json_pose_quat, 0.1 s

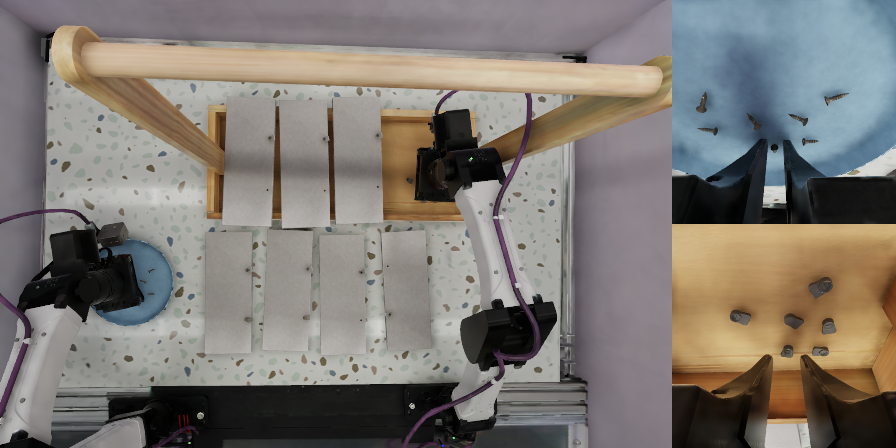R 442 -259 30, 6 0 -100, -8 -100 0, 22. L 245 348 16, -3 -1 -100, 17 -98 0, 15. Camera 378 -20 900, 1 -6 -100, -2 -100 5
{"right": {"position": [0.442, -0.259, 0.030], "rotation": [0.000, -0.999, 0.039, -0.030], "gripper": 0.022}, "left": {"position": [0.245, 0.348, 0.016], "rotation": [0.002, 0.996, 0.087, -0.013], "gripper": 0.015}}

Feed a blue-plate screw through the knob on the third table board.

{"right": {"position": [0.438, -0.258, 0.018], "rotation": [-0.003, -0.999, 0.039, -0.022]}}
